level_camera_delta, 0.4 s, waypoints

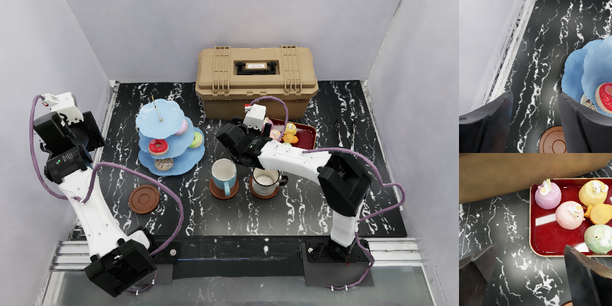R 60 804 554, 27 38 88, 96 -1 -29, 73. L -427 662 458, -27 48 84, 95 -1 31, 49. Camera 947, -2 86 51, 100 3 0

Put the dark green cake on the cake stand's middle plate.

R618555505480497505501 L500500500500500500501
